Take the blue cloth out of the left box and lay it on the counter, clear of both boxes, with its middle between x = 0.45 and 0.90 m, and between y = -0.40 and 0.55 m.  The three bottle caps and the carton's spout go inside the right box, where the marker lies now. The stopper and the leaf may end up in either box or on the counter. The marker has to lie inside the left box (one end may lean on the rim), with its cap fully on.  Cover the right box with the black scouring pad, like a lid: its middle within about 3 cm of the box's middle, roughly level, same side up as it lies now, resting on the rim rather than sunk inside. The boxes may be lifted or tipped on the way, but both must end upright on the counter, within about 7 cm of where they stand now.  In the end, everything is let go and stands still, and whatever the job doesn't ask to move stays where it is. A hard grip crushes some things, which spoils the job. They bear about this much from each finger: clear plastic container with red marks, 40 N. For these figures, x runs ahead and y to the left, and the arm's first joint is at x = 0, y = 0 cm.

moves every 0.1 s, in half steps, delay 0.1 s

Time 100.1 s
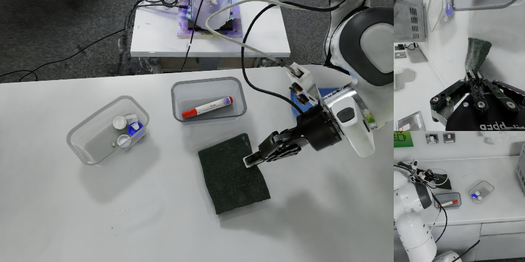C564 R529623294422557476555582517006e546530410

hold
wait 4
R498470500498498502493
R492440502498494504493
R482398507496490506493
R474366511496486508493
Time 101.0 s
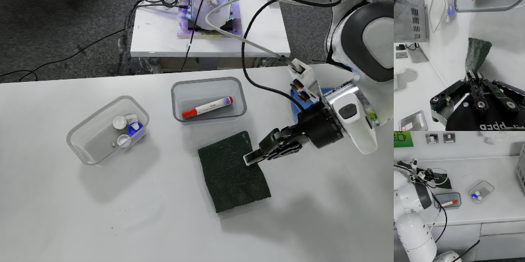C564 R529620294422557476555582517006e545529412

R451380520494484510493
R433406531494484510493
R422438537496484510493
R416472540496484508493
R415492536496484506493
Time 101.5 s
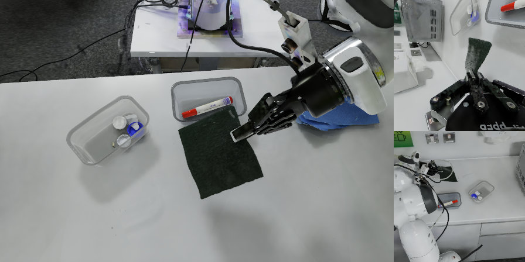C564 R519601298420553471549585519006e538519422

R413502536494484504493
R439504523494486502493
R441502523492486500493
R439500523492486500493
R427498525490486502493
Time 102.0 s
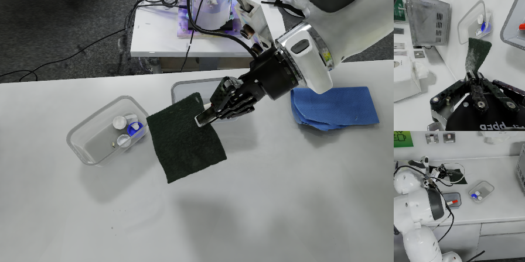C564 R504601305420550468545587522006e531514430

R443498519492488500493
R441498521492488500493
R439496521492486500493
R427496523490484502493
R445496516490488500493
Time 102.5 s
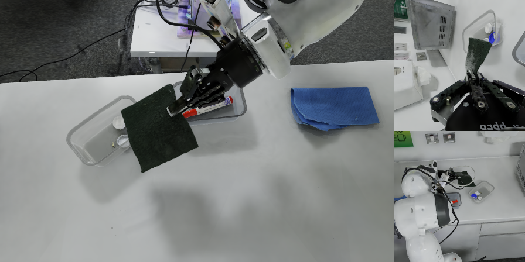C564 R490601311420548464542588523006e526511436

R441496521492488500493
R439496521492486500493
R429496523492486502493
R445496516492488500493
R443500521492488500493
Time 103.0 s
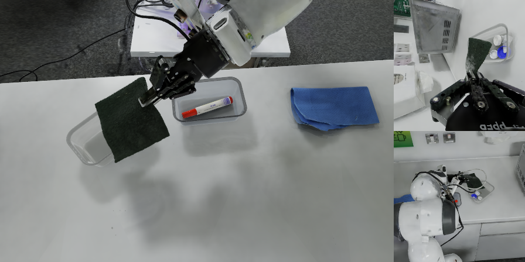C564 R477602317420545460539589523006e520509442

R445504518492486500493
R441506519492486502493
R454504512492488500493
R470514505494490498493
R486520499494490498493
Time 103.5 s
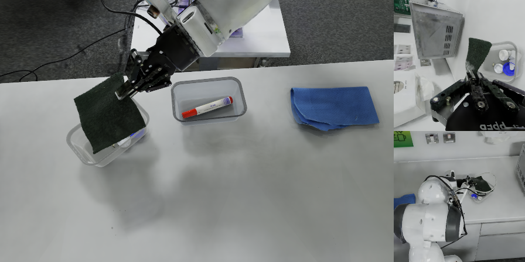C564 R466605322421543457536590524006e517508445

R492524494494492498493
R492526490494492498493
R491524488496494498493
R491524484496494500493
R493522480496494500493
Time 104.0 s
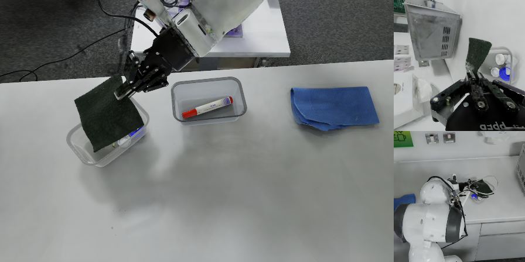C564 R464609324422543455537590523006e516508445

R495524478496494500493
R497524478496494498493
R497520478496494498493
R497514478496494498493
R495508478496494500493
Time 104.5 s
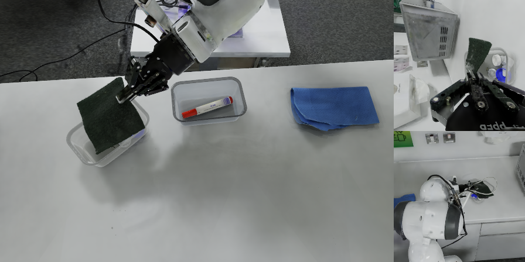C564 R464612325422543455536590523006e517509443

R495504478496494500493
R495502478496494500493
R495502480
R497500484
R499500488
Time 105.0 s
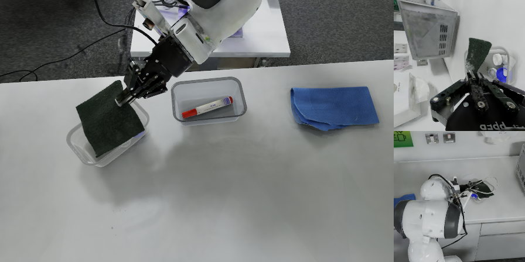C564 R463613323423543453536591523006e517509441

R502500492
R504500496
hold
hold
hold
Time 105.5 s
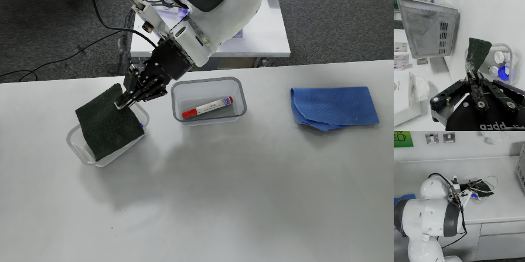C564 R463613321423542452536591522006e518510440

R498498504
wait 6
R502498502500500500524
R502498502500500500524
R502498502500500500524
R500498502500500500515
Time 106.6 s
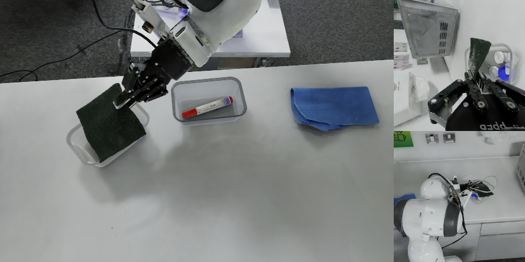C564 R463613322423542452536591522020e518510440

R500498502500500500506
hold
hold
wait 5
R500518504506500492500
R500536504511500483500
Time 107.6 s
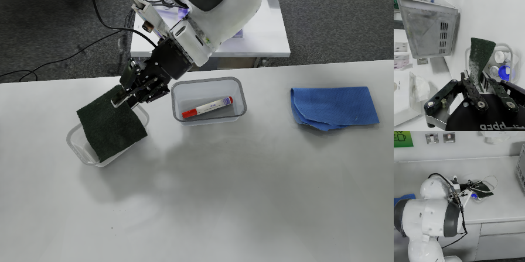C564 R463613322423542452536591522030e518509440

R500554504517500475500
R498564502521502471500
R502550500517502477500
R508532498511502487500
R532500509506500494500
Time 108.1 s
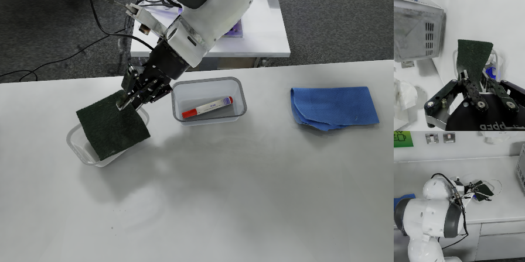C564 R464620324429555456547583529030e517509441

R557478522
R570442533509500486528
R570410543517502477528
R556390546523502469540
R546386546525500467540
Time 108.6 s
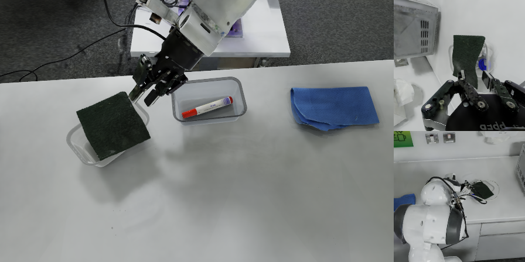C564 R474613326434563459554577533046e516508448

R530424539517500475536
R521462529511500485528
R513496519510500494519
R509514512510502498510
R506516506508502498500
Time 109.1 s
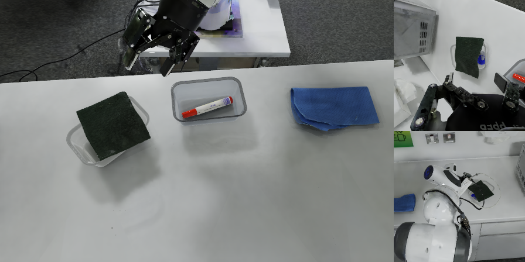C564 R478599331443573462562568538086e511507463

R506512504506502498500
R502508500
R500506498
R496502496
R496500494
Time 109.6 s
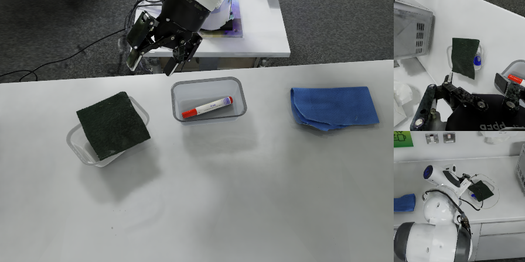C564 R479601332444575465563566539087e511507463

R496498494
R498498494
R500498494
R500498494
R500498496
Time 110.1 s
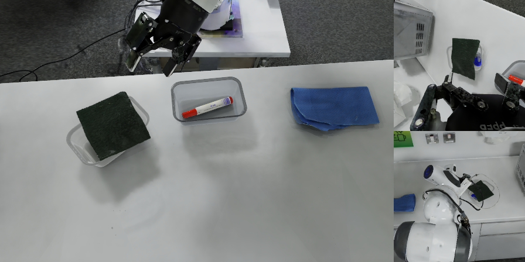C564 R479601332444575465563566540087e511507463

hold
hold
hold
hold
hold
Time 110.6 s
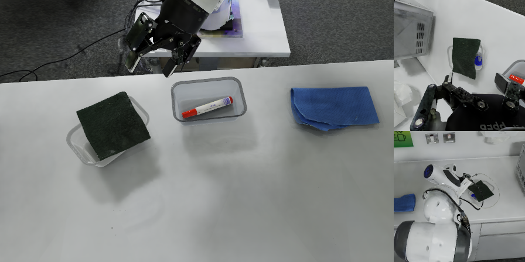C564 R479601331443575465563567539087e511507462

hold
hold
hold
hold
hold
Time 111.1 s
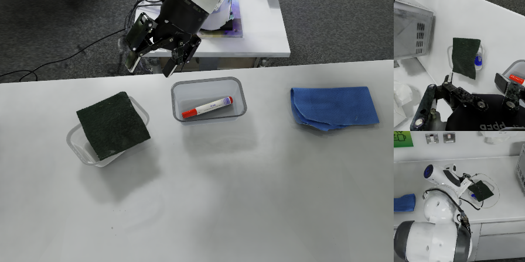C564 R479601331443575465563567539087e511507462

hold
hold
hold
hold
hold
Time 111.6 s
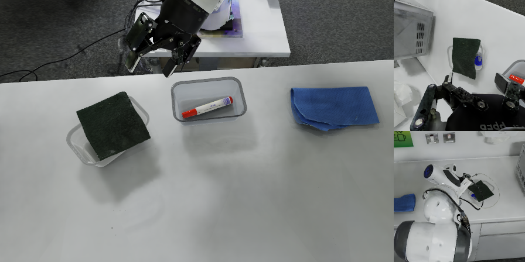C564 R479601331443575465563567539087e511507462

done
